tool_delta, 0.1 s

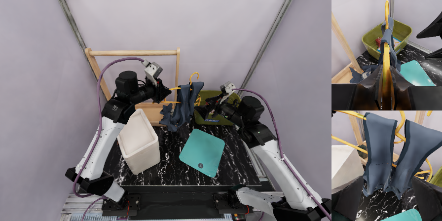R 172 422 444, -66 0 75, 75 1 66, 81. L 7 354 459, 80 5 60, 60 0 -80, 11. Camera 869, -1 73 69, 100 1 0

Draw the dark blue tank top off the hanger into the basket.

R500500500500500500501 L486488513508508503489
